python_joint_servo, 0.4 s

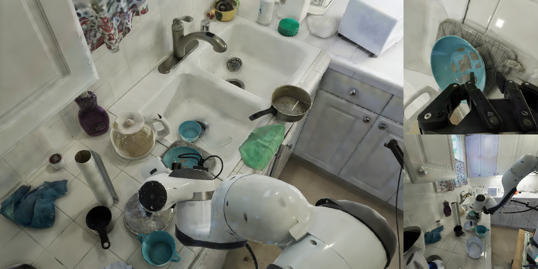R joints 6 3 5 -138 -59 151 11, 557 53 246, 42 -35 -84, -65 53 -55, 38. Camera 78 227 1215, 51 -28 -81, -48 -88 0
arm.servo_j([0.097, 0.056, 0.079, -2.407, -1.036, 2.638, 0.192])
arm.gripper.move(0.038)

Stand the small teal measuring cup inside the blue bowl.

arm.servo_j([0.069, -0.017, 0.042, -2.328, -0.602, 2.589, 0.030])
